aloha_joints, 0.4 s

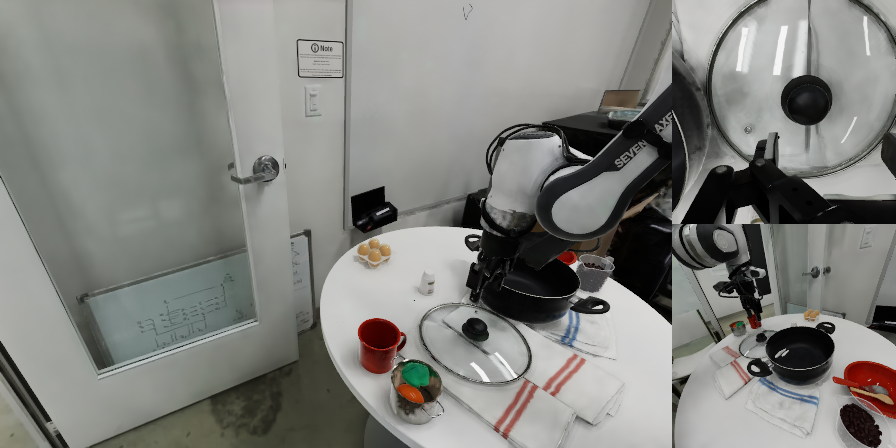R joints 4 46 8 -109 -13 155 20, 598 132 149, 0 1 -100, 0 100 1, 72. Camera 333 715 603, 72 -52 -46, -58 -82 0
[0.069, 0.796, 0.132, -1.909, -0.226, 2.706, 0.351, 0.86]

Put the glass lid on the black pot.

[0.090, 1.002, 0.094, -1.783, -0.243, 2.790, 0.354, 0.85]
